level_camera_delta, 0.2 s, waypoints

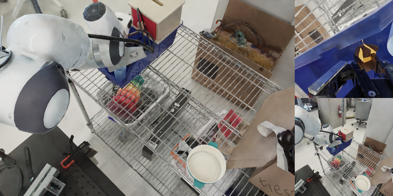R -68 867 673, 23 94 26, -91 30 -27, 29. Camera 925, 0 87 49, 100 0 0

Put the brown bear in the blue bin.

R518516518500498498471
